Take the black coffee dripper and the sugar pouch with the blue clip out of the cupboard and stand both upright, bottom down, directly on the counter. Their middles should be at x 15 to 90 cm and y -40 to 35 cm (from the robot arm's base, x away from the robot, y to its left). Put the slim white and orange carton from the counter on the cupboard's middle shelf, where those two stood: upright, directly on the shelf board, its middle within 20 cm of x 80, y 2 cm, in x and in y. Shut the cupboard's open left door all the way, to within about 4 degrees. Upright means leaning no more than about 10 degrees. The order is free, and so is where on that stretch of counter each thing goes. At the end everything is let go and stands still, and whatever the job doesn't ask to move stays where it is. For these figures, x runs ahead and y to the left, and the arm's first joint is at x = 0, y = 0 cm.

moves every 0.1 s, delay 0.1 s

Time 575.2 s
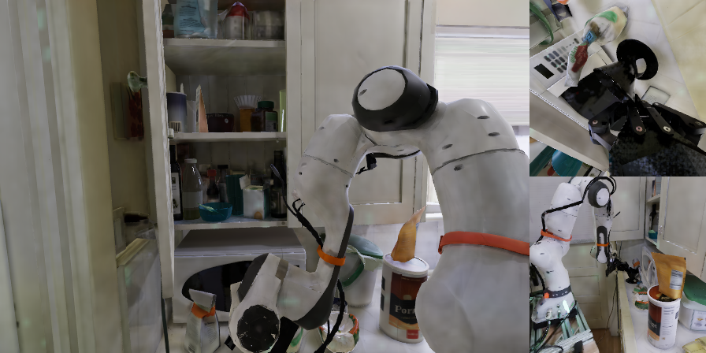C505 R481625421484555582441561448011e558489370

R478521513503500505490
R479513513504500505490
R481510513505500505490
R482505512505500505490
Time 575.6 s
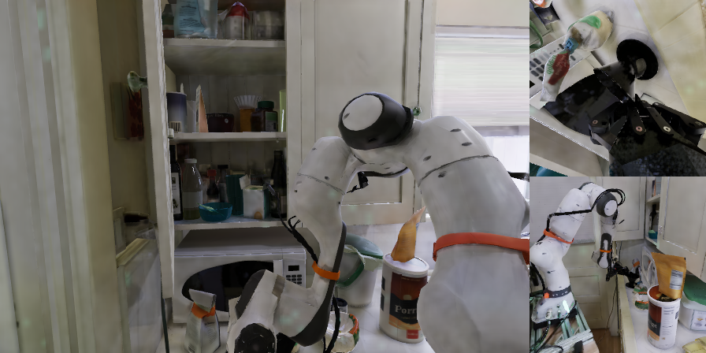C505 R480631421484555582441561448011e556496378

R483503510504500505490
R485502509502500505490
R485502509502500505490
R487502507501500504490
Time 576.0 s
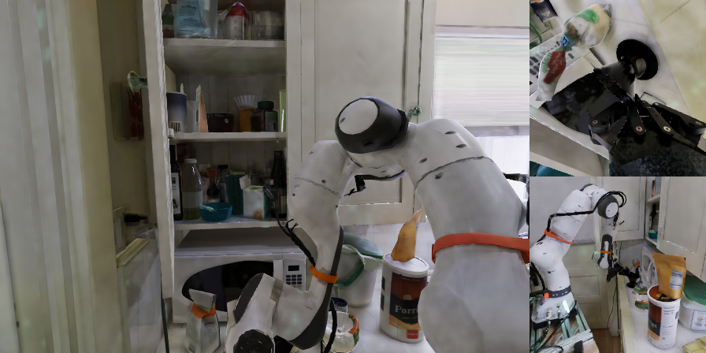C505 R478632423483553583440561449011e555497379

R491502504
R495502502500500501531
R499502500500500500531
R501502499500500500530
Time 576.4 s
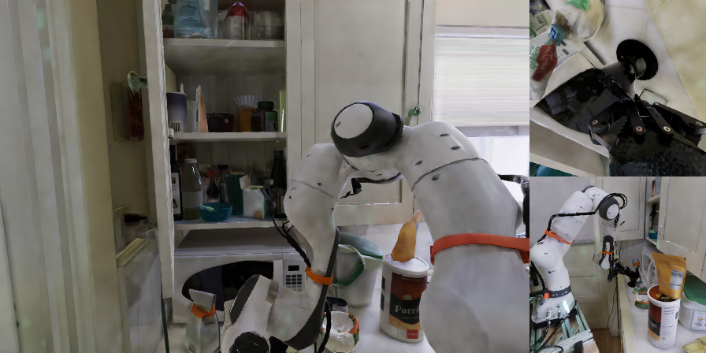C505 R476633424482552584438560449020e553499380

R501498500500500500521
R501495501501500500512
R501494501
R501494501
